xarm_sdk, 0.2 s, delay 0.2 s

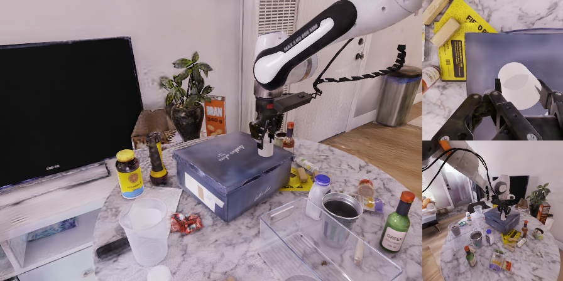R 700 -70 171, -2 0 -100, 10 99 0, 50. Camera 267 592 577, 65 -61 -45, -70 -71 -3
arm.set_servo_cartesian([700.3, -70.3, 171.3, -179.9, -1.2, 174.2])
arm.set_gripper_position(486)

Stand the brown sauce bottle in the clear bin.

arm.set_servo_cartesian([709.7, -70.6, 179.6, -180.0, 0.4, 174.2])
arm.set_gripper_position(700)
